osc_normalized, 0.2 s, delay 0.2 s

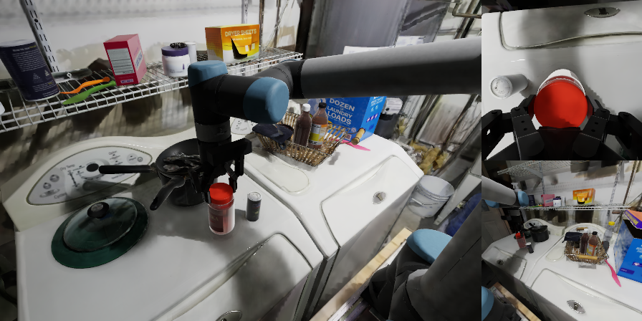R 395 287 143, -12 0 -99, 5 100 0, 62. Camera 16 514 561, 65 -49 -59, -59 -81 2

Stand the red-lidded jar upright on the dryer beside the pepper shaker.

[0.001, -0.001, -0.005, 0.000, 0.001, -0.005, 0.49]
